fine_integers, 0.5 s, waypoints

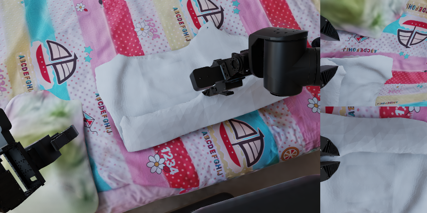R 410 -186 124, 16 24 -96, 99 -2 16, 10. L 384 229 221, 46 -37 -81, 1 -91 42, 45. Camera 160 54 929, 29 -10 -95, -34 -94 0
41033,-18604,12437,-21541,-21569,-4401,961,38409,22948,22092,26486,1523,6355,4462

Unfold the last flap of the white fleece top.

34446,-18303,15682,-21975,-22637,-6911,0,38406,22935,22088,26476,1543,6361,4590
